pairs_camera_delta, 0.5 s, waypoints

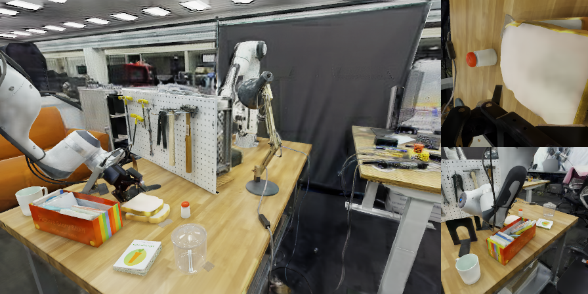R -303 195 830, 75 66 -2, -60 70 38, 87. Camera 486, 1 -95 -30

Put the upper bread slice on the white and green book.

position x=+4 y=-6 z=-1 rotation rx=+1.1 ry=-0.2 rz=-0.3 grip=-1
